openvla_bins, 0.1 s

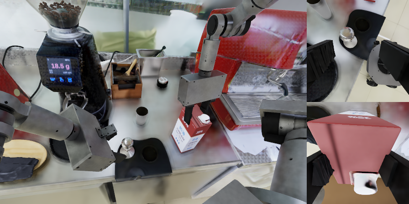R 150 55 526, -2 84 54, 91 -21 35, 55. L -116 134 435, 30 44 85, 54 65 -53, 71. Base. Head -30 48. Camera 574, 14 -69 -71

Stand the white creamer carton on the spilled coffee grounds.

127 127 129 127 128 127 55 128 128 128 128 128 128 255 128 128 128 128 128
